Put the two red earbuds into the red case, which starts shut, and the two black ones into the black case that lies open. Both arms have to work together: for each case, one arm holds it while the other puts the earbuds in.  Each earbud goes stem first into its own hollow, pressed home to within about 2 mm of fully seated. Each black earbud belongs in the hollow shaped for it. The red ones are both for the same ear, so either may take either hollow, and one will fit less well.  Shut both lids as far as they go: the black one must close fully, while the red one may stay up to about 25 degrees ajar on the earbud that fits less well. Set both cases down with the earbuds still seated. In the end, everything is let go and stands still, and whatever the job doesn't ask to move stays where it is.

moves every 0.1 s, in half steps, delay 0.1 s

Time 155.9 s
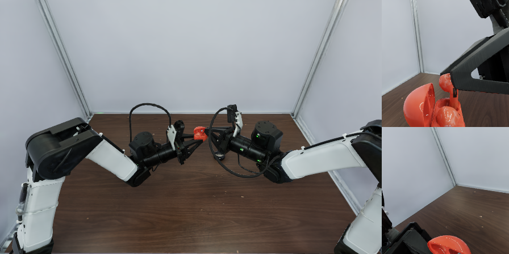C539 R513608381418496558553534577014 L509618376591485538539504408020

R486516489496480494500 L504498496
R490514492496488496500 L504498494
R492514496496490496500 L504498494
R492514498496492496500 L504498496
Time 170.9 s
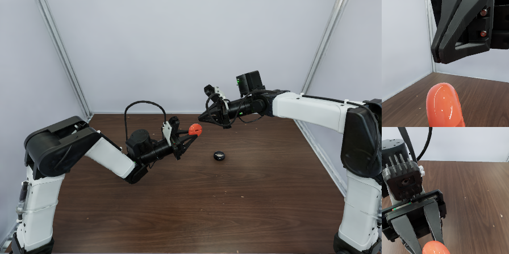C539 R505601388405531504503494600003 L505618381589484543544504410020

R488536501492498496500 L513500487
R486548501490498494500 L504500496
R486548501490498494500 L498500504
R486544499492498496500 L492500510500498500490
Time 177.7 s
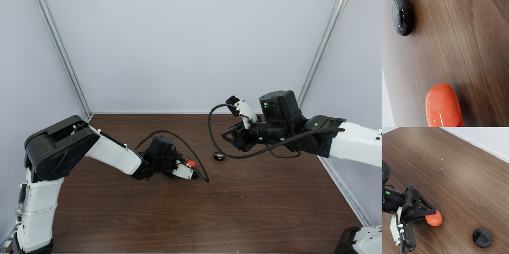C539 R529602370440549563572498570037 L492659387559559556469580449020

L496504498
L496504498
L496504498
L496504498
L496504498
L498502498
L496504498
L498502498
L498504498
L496504498
L498504498
L498502498
L498502498
L498504498
L498504498498500500514
L498502498498500500507
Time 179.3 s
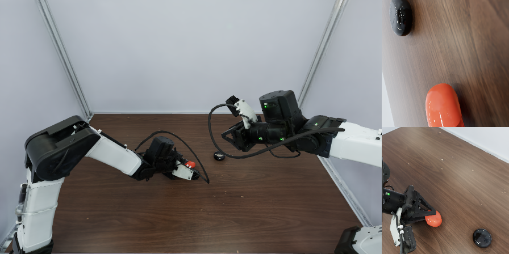C539 R529602370440549563572498570037 L492659387559559556469580449020

L498502498498500500506
hold
L502496502
L502496502
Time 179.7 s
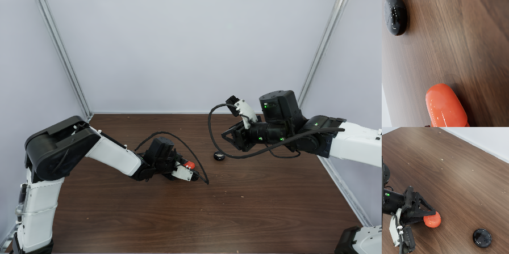C539 R529602370440549563572498570037 L491660386558560555468579448027

L502496502
L500494500
L498492498
L494490492500500498506
L491488488500502498506
L485488481500502500505
L481490481
L483488479
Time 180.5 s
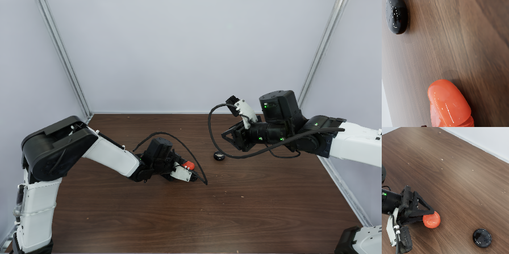C539 R529602370440549563572498570037 L490660385558560555468579448032

L483486481
L475472473
L466460464
L469448467502502498511
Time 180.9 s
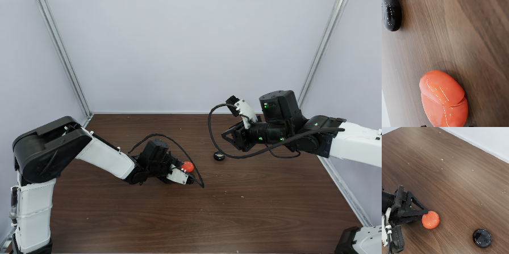C539 R529602370440549563572498570037 L486660381557561554467578447033

L481436479504502496511
L487412483506502494508
L477400477504502496500
L467388467504502498516
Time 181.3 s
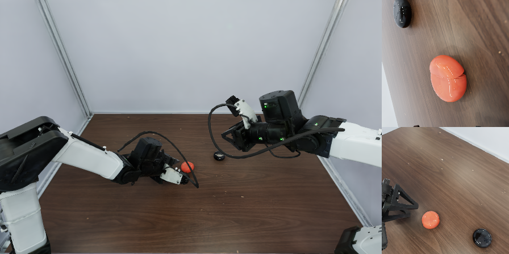C539 R529602370440549563572498570037 L482653377558561555468578447043

L464384464502502498515
L467412467500502500510
L471446471
L483480481496502506500
